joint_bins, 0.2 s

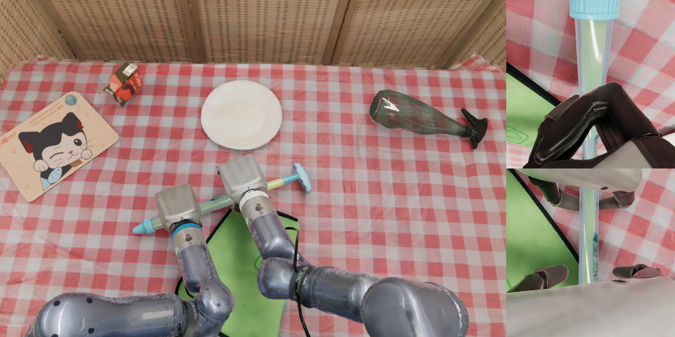R joints 90 -100 4 -65 -1 42 -42, 492 22 73, -12 29 -95, 93 37 0, 51, tips -7 88 123, -20 130 144, -26 79 95, -37 81 73, -56 79 71. L joints -84 -117 -26 -61 -20 83 54, 455 107 30, 12 -32 -94, 93 38 -1, 21, tips 13 94 113, 31 117 137, 29 79 81, 42 79 67, 57 78 57. Camera 248 -13 861, 36 -1 -93, 3 -100 3

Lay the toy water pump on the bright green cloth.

128 125 128 131 126 126 129 149 128 128 128 128 128 128 128 128 128 128 128 128 128 128 128 128 128 128 128 128 128 128 0 128 128 128 128 128 128 128 128 128 128 128 128 128 128 128
